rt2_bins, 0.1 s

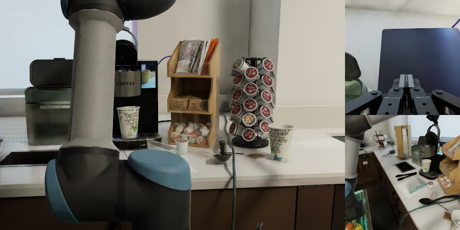R 811 76 462, 63 6 -77, 10 -99 0, 1. Camera -649 60 383, 97 -13 -19, -13 -99 0

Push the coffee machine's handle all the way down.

0 116 127 126 128 126 128 255
